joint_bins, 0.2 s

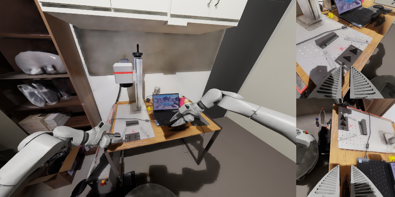R joints -12 -70 -42 -109 13 -10 66, 523 -162 161, 19 55 -82, 93 17 33, 27. L joints 78 45 -22 -138 -25 62 -39, 436 233 100, 52 -45 -73, -64 -77 2, 19. Base. Camera 44 24 656, 87 1 -50, 1 -100 0

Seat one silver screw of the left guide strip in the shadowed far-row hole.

128 128 128 128 128 128 128 58 90 143 168 156 166 124 87 40 128 128 128
